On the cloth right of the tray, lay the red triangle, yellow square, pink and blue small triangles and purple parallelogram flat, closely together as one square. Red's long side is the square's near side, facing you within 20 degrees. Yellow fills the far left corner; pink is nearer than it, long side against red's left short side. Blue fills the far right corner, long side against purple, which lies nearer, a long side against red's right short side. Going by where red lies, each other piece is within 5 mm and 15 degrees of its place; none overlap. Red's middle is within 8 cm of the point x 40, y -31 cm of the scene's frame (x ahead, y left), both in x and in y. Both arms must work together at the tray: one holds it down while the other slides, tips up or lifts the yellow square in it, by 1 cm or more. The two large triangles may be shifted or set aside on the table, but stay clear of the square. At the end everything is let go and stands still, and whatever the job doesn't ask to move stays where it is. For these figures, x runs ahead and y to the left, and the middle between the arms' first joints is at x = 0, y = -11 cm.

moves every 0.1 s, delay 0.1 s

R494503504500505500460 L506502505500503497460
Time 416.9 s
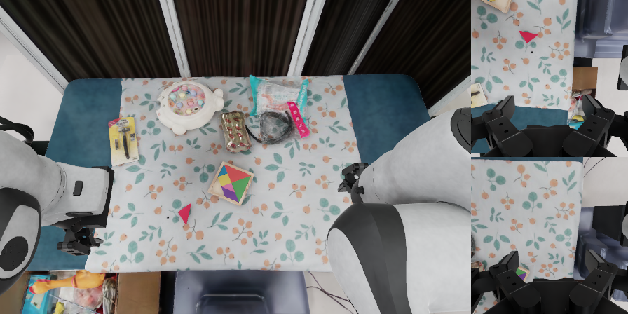C566 R562635279502600502506502400085e566553159 L438637275501600500506500400085e441552158

R487507507501509499460 L512504511500507493460
R478515513501510499460 L519510519500508492460
R475520515501509500460 L520515523499507493460
R482515512501506500460 L516512516499504495466
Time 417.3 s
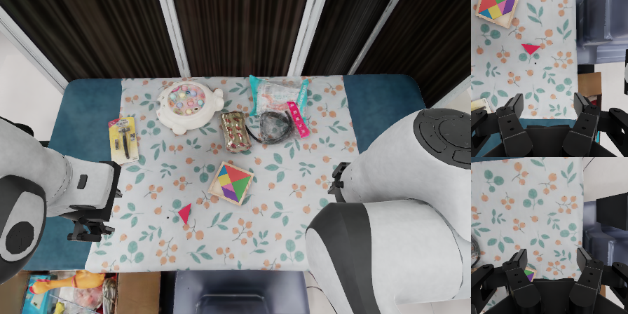C566 R554640282503600503493503400055e565551163 L444641281510600499495500400055e439549164

R482515512501506500460 L515511516500504495475
R479517512502508501460 L517512517500506494484
R478520513501506501463 L520515518499505494494
R479521513501506501471 L519517520499505495500
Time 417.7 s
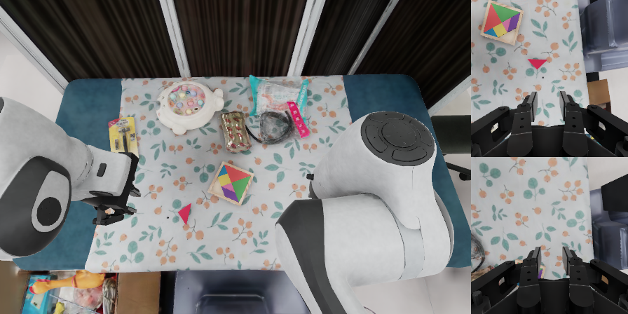C566 R546647287503600505484505401020e563548171 L451647288517598497489499401030e438546175

R478519513502508502480 L518515520500505494500
R478518513502507501489 L518514517499505494500
R478521513502506502500 L518517519499505495500
R478521514502507502500 L519517520499505495500
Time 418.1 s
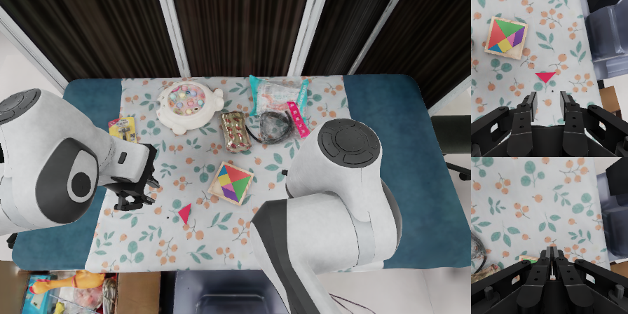C566 R538655291501600507473507404001e561546180 L458653295524597495481499402030e438545189

R479521513502507502500 L519516518499505495500
R478522513502506503500 L518518519498505495500
R478521514503507504499 L518518520499505494500
R479522513502507504499 L518518519499505494500
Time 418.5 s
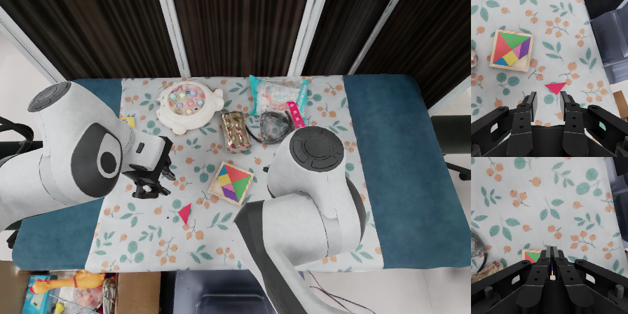C566 R529664297497599510463509407001e559545191 L466661303531595491474499404030e440546202

R478523513502506503499 L518520519499505495500
R478523514502507504499 L519519519498505495500
R478523514502507504499 L519518519498505495500
R479524513502506504499 L518520518498505495500
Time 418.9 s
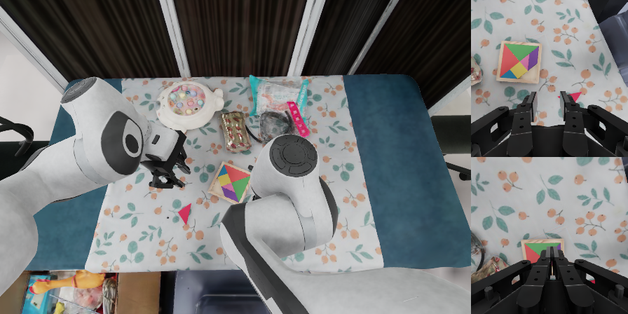C566 R519674301493599513454508412001e557546204 L473669310537592486467499406030e443549216

R479523515503507505499 L518519518498505494500
R479524514502507505499 L519519518498505494500
R479526513502506505499 L519521519497506495500
R478525514502506505499 L519521519497506495500
